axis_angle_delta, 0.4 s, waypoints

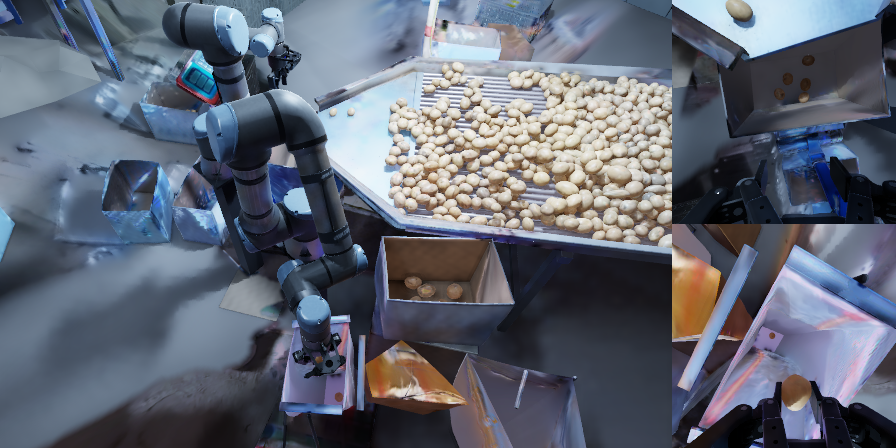R -241 -566 10, 0 1 -100, -95 32 0, 32. L 403 355 110, 0 0 -100, -93 -38 0, 67. Camera -490 -894 1203, 41 43 -80, 72 -70 0

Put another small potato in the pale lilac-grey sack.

right position: -0.2 0.0 -0.5; rotation: -0.60 0.68 -0.43 0.1; gripper: 0.0
left position: 0.0 0.0 0.0; rotation: 0.13 -0.77 0.63 0.1; gripper: 6.6
